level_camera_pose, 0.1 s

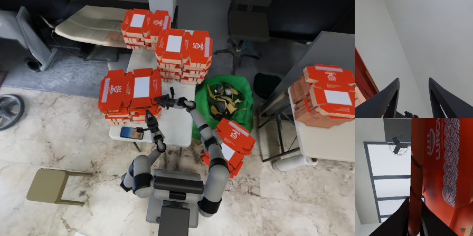R -124 998 580, -96 12 27, 12 99 0, 11. L -163 966 472, -29 -70 65, 28 -71 -64, 40. Camera 1244, 2 91 41, 100 -2 0
R469749395404512527512599500011 L459742368471430565528429436040

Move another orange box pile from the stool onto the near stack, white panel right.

R467749393405525519526597502042
